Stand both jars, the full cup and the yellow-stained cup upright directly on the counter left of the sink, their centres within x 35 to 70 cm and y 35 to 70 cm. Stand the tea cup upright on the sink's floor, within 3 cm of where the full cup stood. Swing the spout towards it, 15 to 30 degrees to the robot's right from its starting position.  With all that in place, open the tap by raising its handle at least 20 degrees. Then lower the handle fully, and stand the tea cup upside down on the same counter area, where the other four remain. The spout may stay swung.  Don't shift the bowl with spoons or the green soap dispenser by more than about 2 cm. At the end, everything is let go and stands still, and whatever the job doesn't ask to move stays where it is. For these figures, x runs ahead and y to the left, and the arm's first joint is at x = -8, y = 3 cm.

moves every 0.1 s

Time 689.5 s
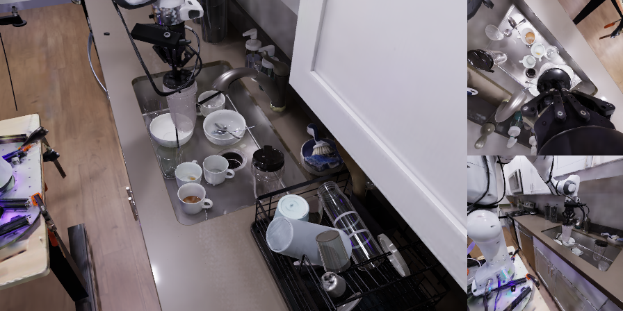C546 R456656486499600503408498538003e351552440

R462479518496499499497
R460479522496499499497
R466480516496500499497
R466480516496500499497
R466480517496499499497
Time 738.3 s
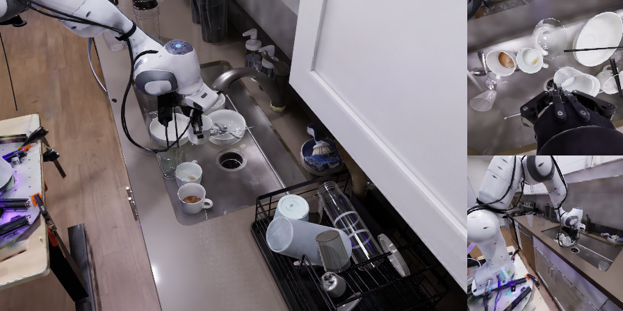C546 R472709474509599511485490598006e378572442

R476465526500498496495
R479466530501498496495
R478464537501498496495
R483467533501499496495
R485466536501499496495
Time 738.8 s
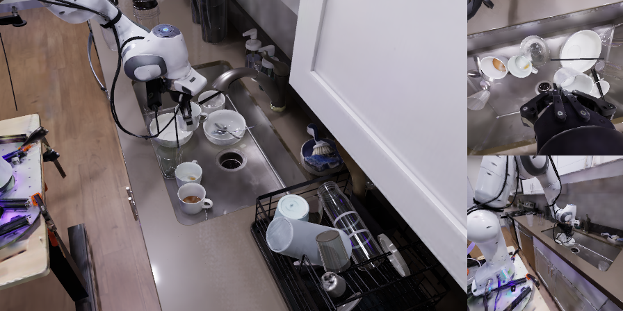C546 R463703484508599511480491598006e372566445

R488466539501498496495
R488465543501498496495
R491468536501499496495
R494468539501499497495
R496467541501498497495
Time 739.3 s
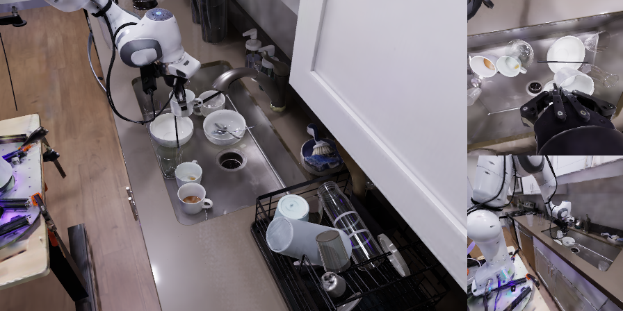C546 R457697498508599511475491596006e367564448

R498466547501497497495
R502469541501498496495
R504469545502498496495
R506470547502498497495
R506470552502497497495
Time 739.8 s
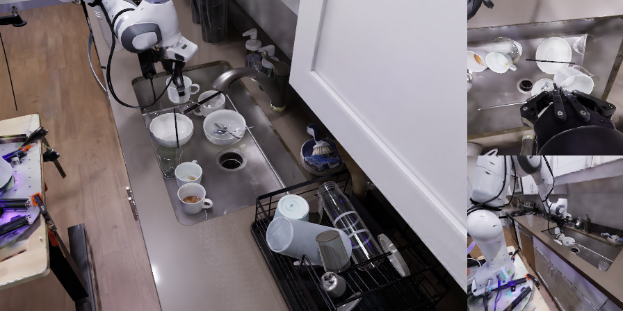C546 R454692511507599512470491595006e365563452

R508473545502498497495
R509476548502498497495
R510479551502498497495
R511480557502497497495
R511483550502498497495
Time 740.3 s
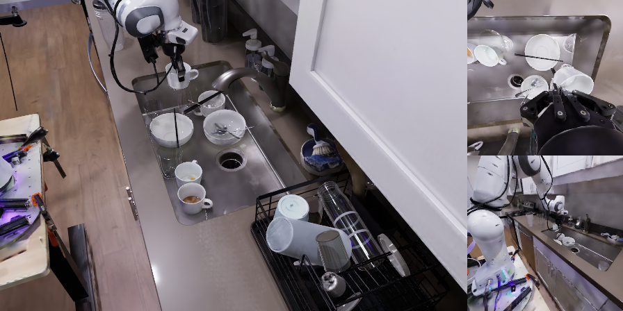C546 R453687525507599512464491593006e365565456

R511484553502498497495
R511484555502497497495
R510483560502497498495
R510484552502498498495
R509486554503498497495
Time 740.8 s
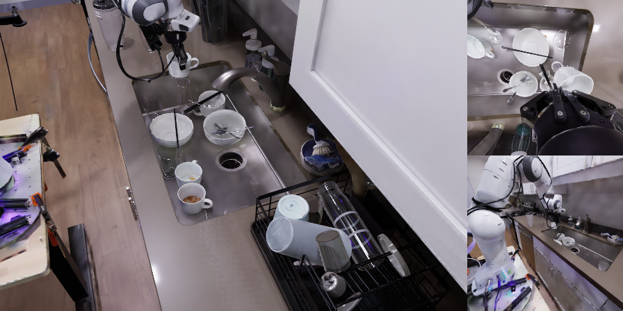C546 R453684539506599512459492591006e367570461

R509487556503497497495
R507488561503496497495
R507488554502497498495
R506490556502497498495
R506492558503497498495
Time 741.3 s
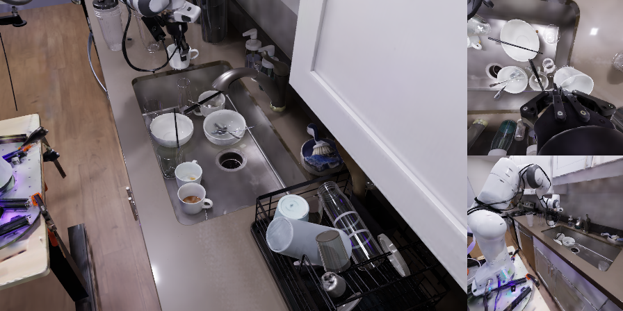C546 R453684554505599512454492588006e369576468

R506493560503497497495
R506493555503497497495
R505498549503498497495
R505502542503498498495
R505503536503499498495
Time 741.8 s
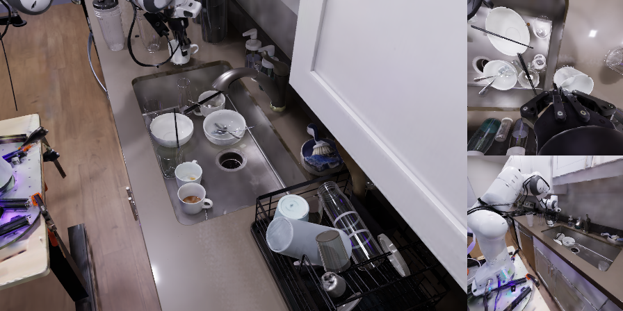C546 R452687566505599512449492586006e371584474

R505502533503499498495
R505498529503500497495
R505496525503500497495
R504495522503500497495
R502498519503500498495
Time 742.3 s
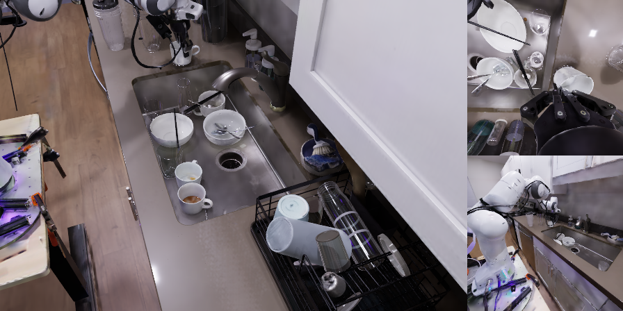C546 R453690569505599513448492585006e372589476

R501501518503500498495
R501504518503500498495
R501505517503500498495
R501505517503500498495
R500505517502500498495
R500505517502500498495
R500505517502500498495
R500505515
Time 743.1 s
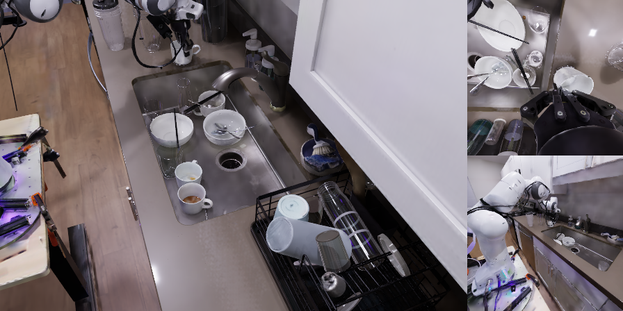C546 R453690571505599513448491585006e373590477

R500505513
R500505511
R500505508
R500505507
R500505506
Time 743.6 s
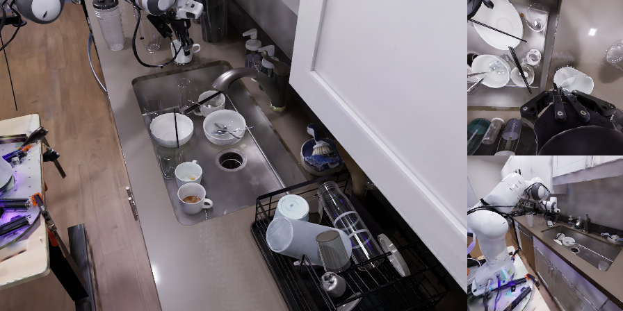C546 R453690573506599514448491585006e373591478

R500505505
R500504504
R500504502
R500504500
R500504499
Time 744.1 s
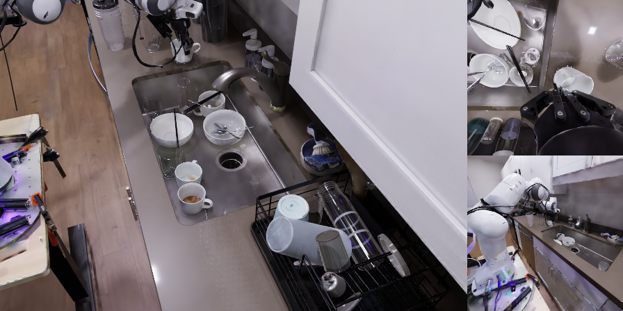C546 R453690574507599515448491585006e373592478

R500504499
R500504499500501500531
R500504499500501500531
R500504499500500500529
R502497499501500499519
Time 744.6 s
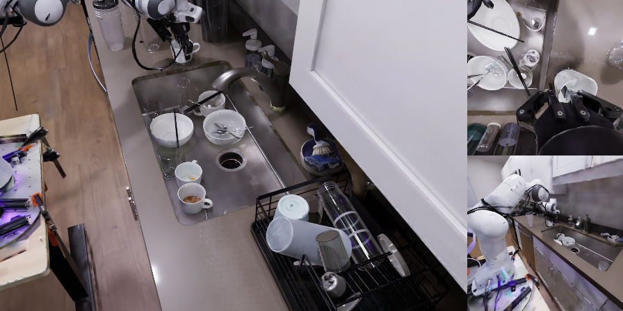C546 R453694574506599514449491585031e373593479

R503489499501500499510
R503487498
R502489497
R500492496
R498495496
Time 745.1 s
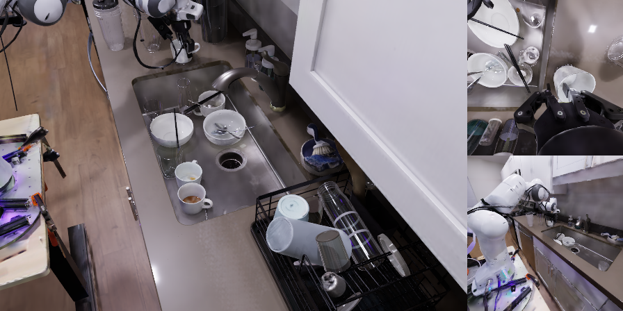C546 R454692575508598516449490585037e373593479

R497498495
R496501495
R495502495
R495491494
R495480494
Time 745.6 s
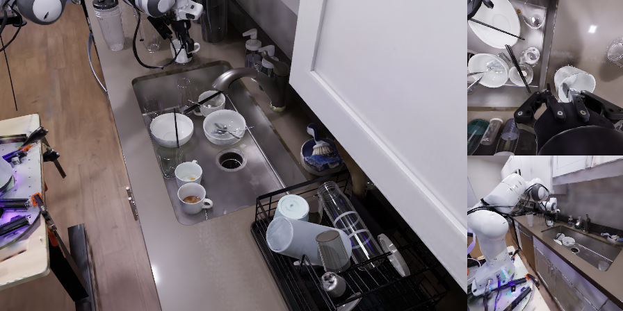C546 R454691574508599515449491585037e373592478

R495471494
R495466493
R495471480500497501500
R495479467500495501500
R495489469500494502500
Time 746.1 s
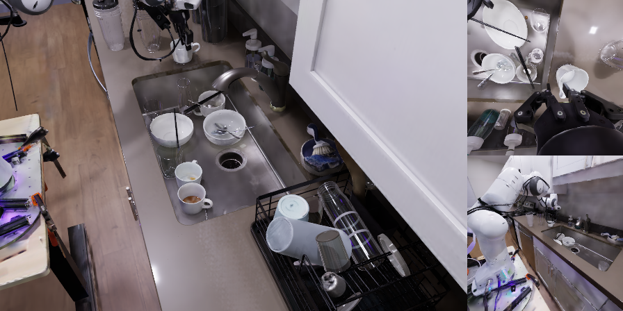C546 R454681568508599514448492585037e371584474

R495495464501493502500
R494499464502491502500
R494501461503490501500
R495501470504492501500
R495501469504492500500
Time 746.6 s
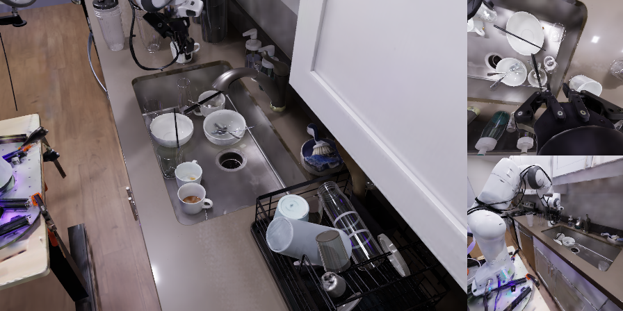C546 R455681552505599512441493581037e370575466

R496501468504491500500
R496502464504490500500
R497500471505492500500
R498500470505492500500
R499501469505491499500
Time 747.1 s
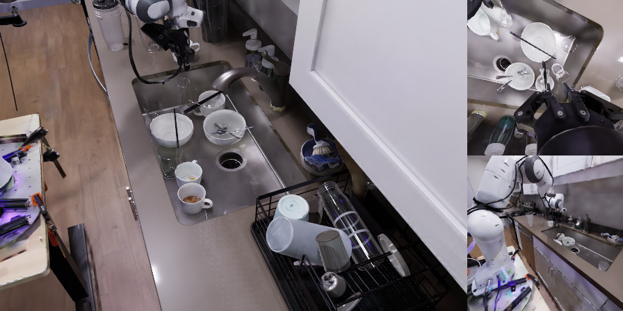C546 R455683536503599512434493575037e369569458

R500502466504490499500
R501501474504491499500
R502501473505491499500
R502502472505491499500
R503503467505490499500
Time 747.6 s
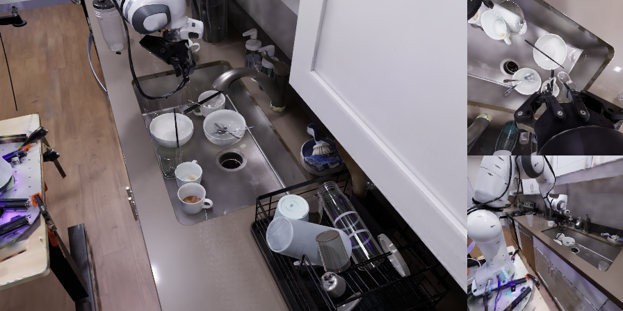C546 R455685521501599512427492568037e368566452

R504501474505492498500
R505502474505492498500
R506502473505491498500
R506504469505490498500
R507502476504492498500
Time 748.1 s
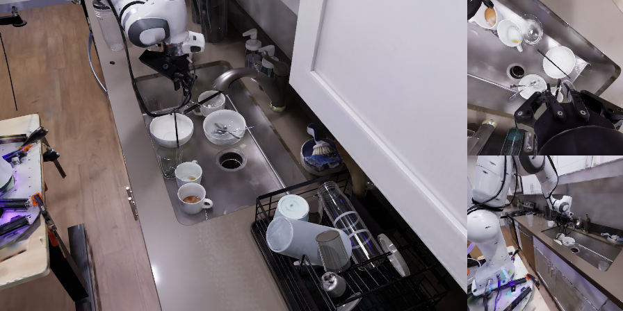C546 R456689505498599513421491561037e368563445

R508503475504492498500
R509504474505491497500
R510506470505490497500
R510504476505492497500
R512505475504492497500
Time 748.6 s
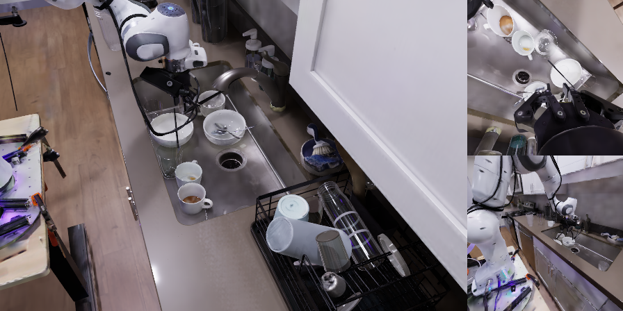C546 R457692491497599513416490553037e369563440

R513506475504491497500
R515508472505490497500
R515507479505492497500
R517510478505492497500
R519514477505491497500
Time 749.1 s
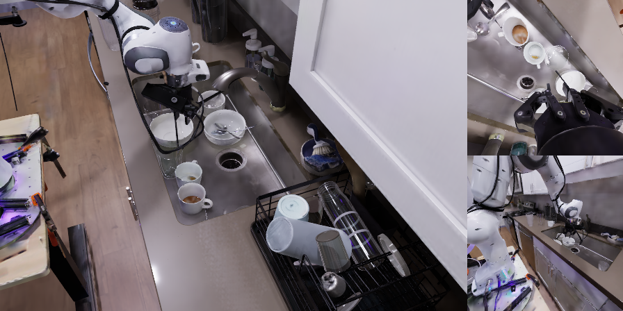C546 R458695476495599513411490544037e370563435

R522518475505490497500
R522517481505492497500
R525521481504491497500
R528523481504490497500
R532526478504489497500
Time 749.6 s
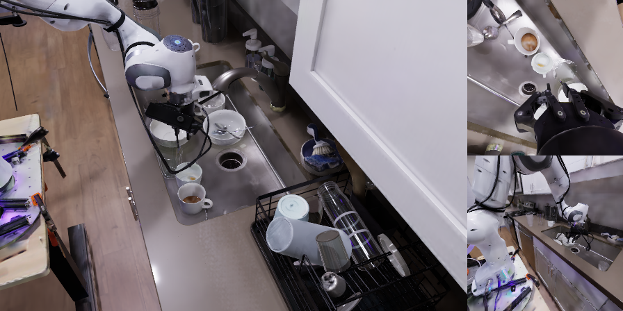C546 R460701464493599513407488535037e373565431

R532523482504491496500
R534527481503491496500
R534529483503491496500
R534530484502491496500
R534529485502492496500
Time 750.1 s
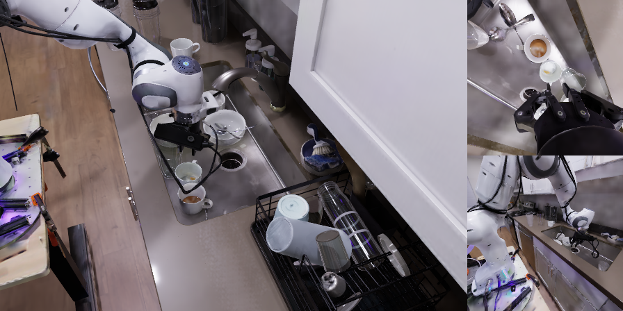C546 R464710455491599514404487526037e379571427

R532524489502493496500
R529522494502494496500
R527520498502494496500
R525519500502495496500
R525517500501495496500
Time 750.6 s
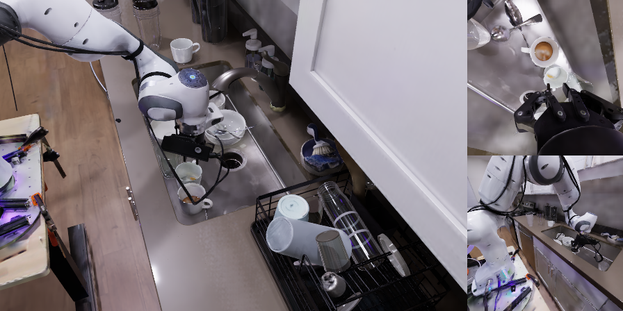C546 R466716451490598514403487520037e383576425

R524516500501496496500
R524516500501496496500
R523516499501496496500
R523515499502496496500
R522513500502497496500
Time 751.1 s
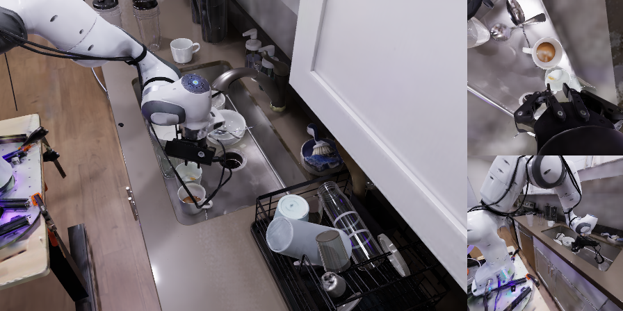C546 R467719450489598514402487518037e385578424

R522510501502497496500
R522508502501498495500
R521507503501498495500
R520506503501498496500
R520506503501498496500
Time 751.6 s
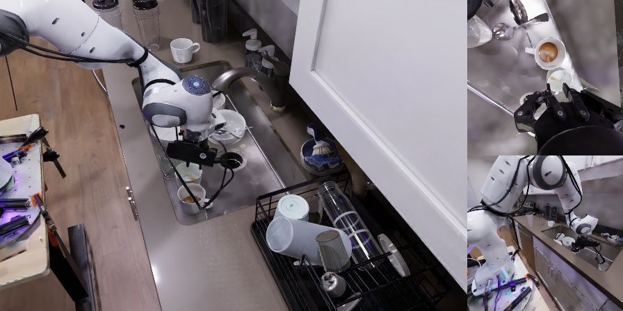C546 R469720450490599514402488516037e385579424

R517506503501499497500
R512505503
R507503503
R503501503
R500499502
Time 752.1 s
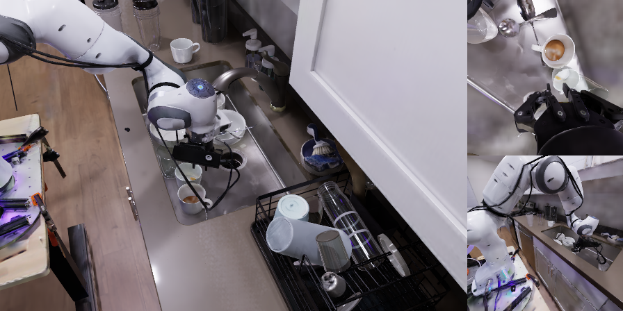C546 R473722451493599515402490516037e387582424

R499498501
R498498500
R498498499
R498498499
R498498499
R498498499
R498498499
R498498499
R498498499
R498498499
R498498499
R498498499
R497498499
R497499499
R497499499
R497500499
R498500500
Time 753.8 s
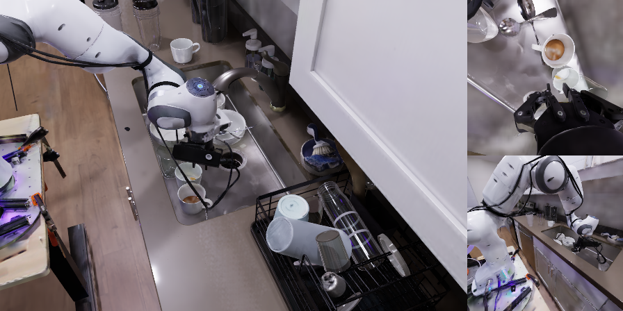C546 R472721451493599515402490516037e387582424

hold
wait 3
R499511502
R498522504
R498530505
R501534506
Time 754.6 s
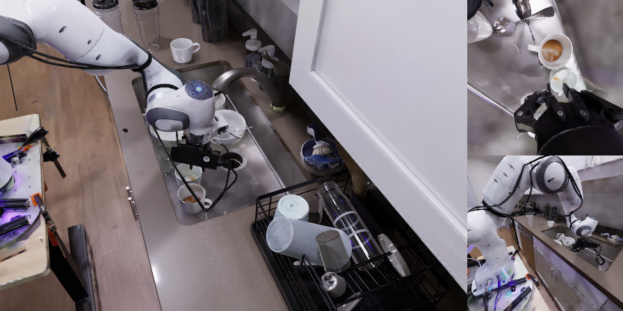C546 R470724451491598515402489515037e388583424

R504530506
R506528506
R508525506
R510523505
R511519504
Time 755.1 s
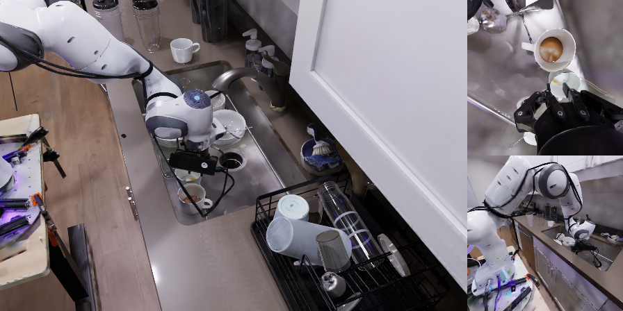C546 R468731453491598516402488515037e390587424

R511519503
R512519503
R512520503
R512521503
R511520503
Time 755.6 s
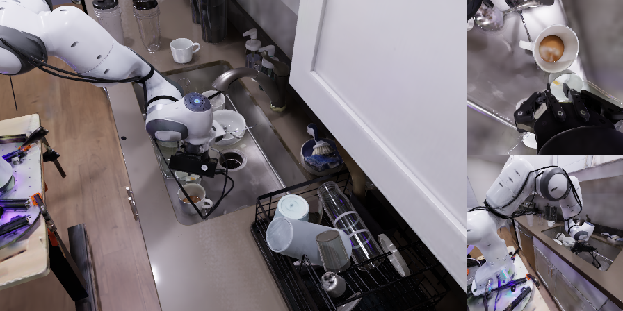C546 R468734453491598516402488515037e391588424

R512518502
R512515502
R512512502
R512511501
R512511501499500498464
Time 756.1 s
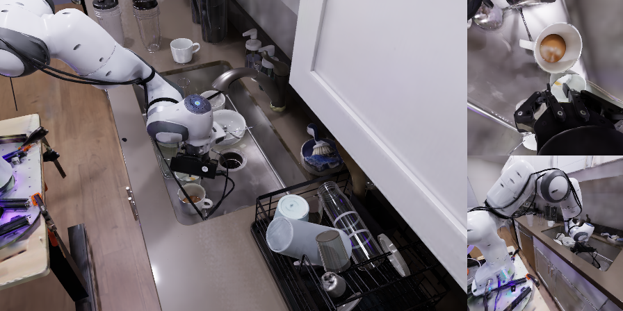C546 R469735453491598516402489515035e391590424

R510510501499500498464
R507508501500501499467
R504505501500501499477
R501501500500500500487
R499500500500500500494
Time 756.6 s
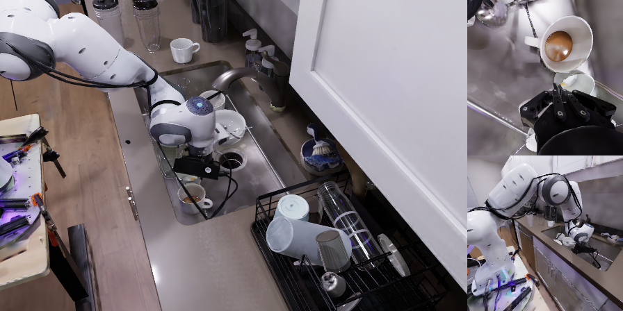C546 R472738454493599515402491516006e393592425

R497501499500500501494
R497501499500500501495
R497501499
R497501499
R497501499
R497501499
R497501499
R497501499
R497501499
R497501499
R497501499
R497501499
R497501499
R497501499
R498489499
R498477499
R512461502500501501495
R525446505500502501495
R538433510500504501495
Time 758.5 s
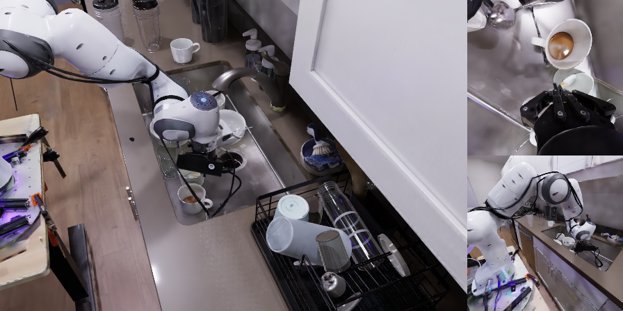C546 R476732454493599515402491517005e392591426

R545425515500504501495
R546422519501505501495
R544421521501505501495
R533420523501505501495
R523418525502505501495
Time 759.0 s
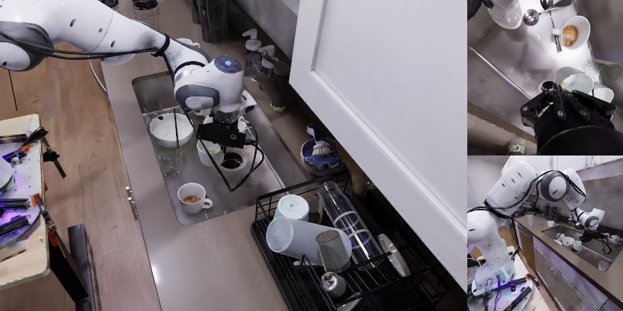C546 R493708459495599514403492523005e390588429

R495422526502505501495
R469426527502505502495
R451439524503504502495
R439451521503504502495
R434460516502504502495
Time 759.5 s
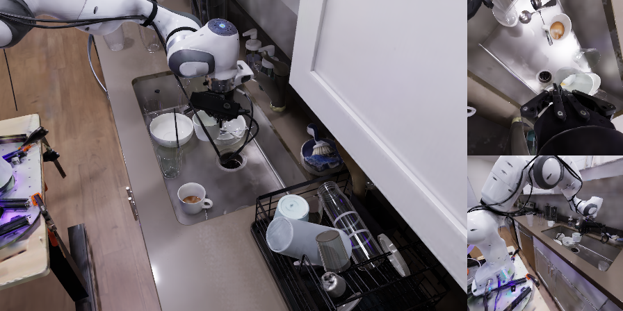C546 R487689467495599514404491527005e383577431

R446470511502503501495
R447473512502503500495
R447475514503504499495
R444475517503504499495
R452476514502503498495
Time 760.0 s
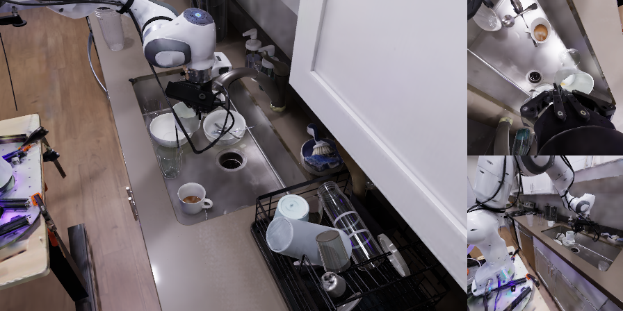C546 R471685471493599514405489530005e373566432

R452475516502503498495
R451475518502504498495
R447475521502504498495
R455478518502504498495
R455477520502504498495
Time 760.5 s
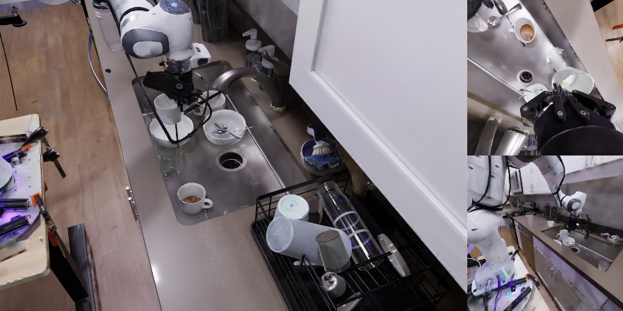C546 R458682477493599514406489532005e364558434

R455477523502504498495
R453477527502504498495
R461479523502503497495
R463479526502503497495
R464479529502504497495
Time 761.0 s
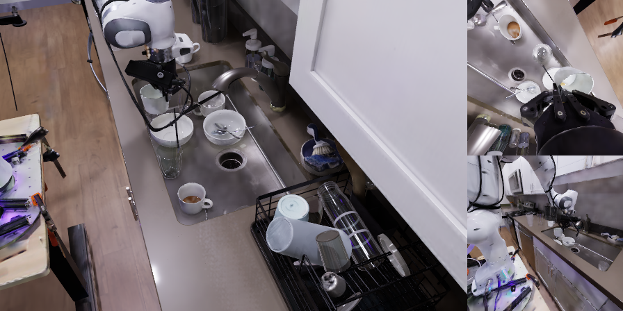C546 R446679486494599514407489535005e355553436

R463479534502504498495
R469481528502503498495
R470481530502503498495
R472482533502504497495
R471482538502504498495
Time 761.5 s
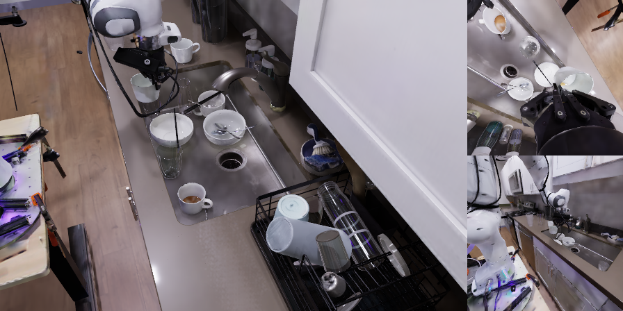C546 R437676498494599515408489537005e350551439

R475483531502503498495
R476484533502503498495
R477485534502504498495
R475486539502504498495
R479487532502503498495
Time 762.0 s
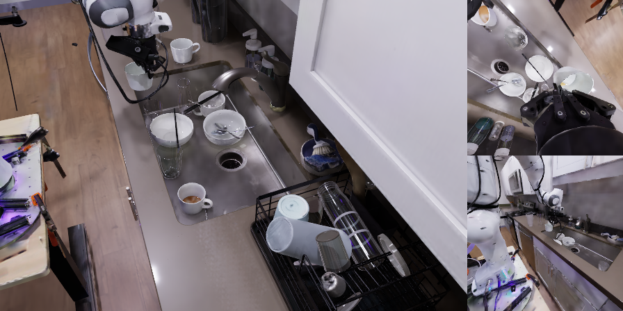C546 R429674511494599515409489540005e348551441

R480488533501503497495
R481489535501503497495
R479490540501503497495
R483491533501502498495
R483494535
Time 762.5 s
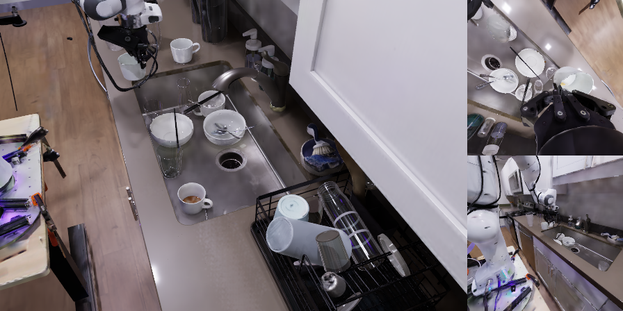C546 R421673524496599516410489542005e347551444

R484497537501502498495
R482499542501503498495
R485498536
R484499537
R483500538501502499495
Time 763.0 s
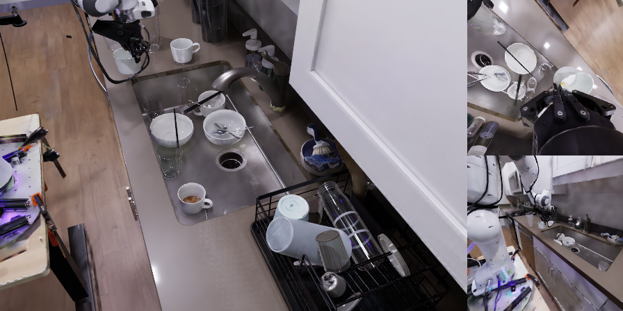C546 R414675536497599515411490544005e348552448

R480502542502502499495
R484501535
R482504536502502499495
R481506536
R480507538501502499495
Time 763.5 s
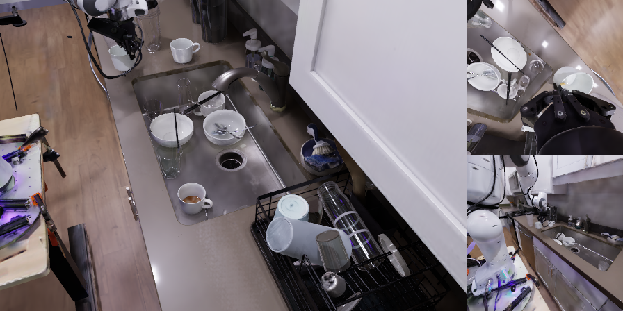C546 R407679547497599515412490546005e351555452

R483505533
R487508527502502499495
R493509520502502499495
R496510516
R498509513
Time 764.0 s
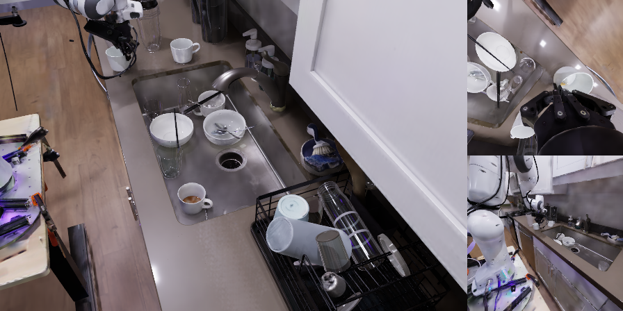C546 R400686555497599515413490547005e354558458

R499504511
R501502509
R502500507
R502500506
R502501506
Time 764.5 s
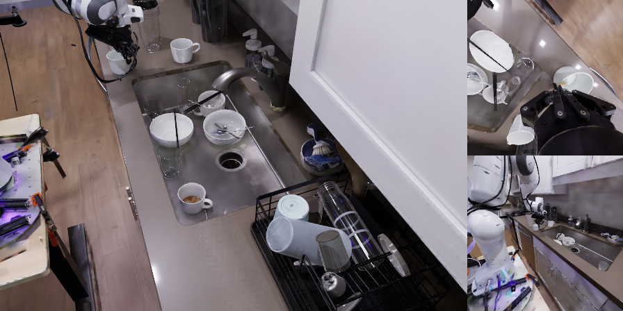C546 R400690556497599515413490548005e356560459

R502501506
R501501505
R501501504
R500501504
R500501503
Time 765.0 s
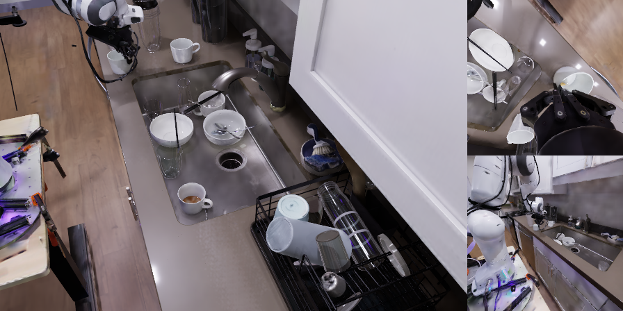C546 R400690557497599516413490548005e356561460

R500501503
R500501503
R499501502
hold
hold
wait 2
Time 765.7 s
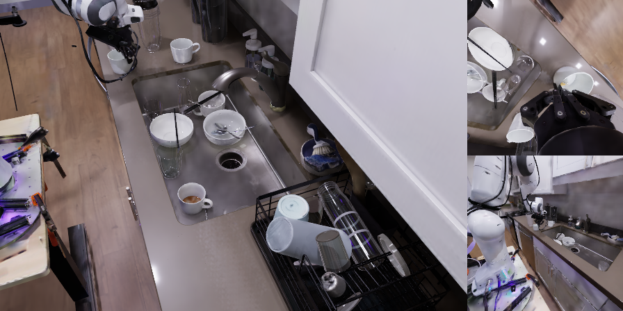C546 R400690558498599517413490548005e356561460

R500501500500500500531
R500501500500500500531
R500501500500500500529
R501498500500500500519
R502495500500500499510
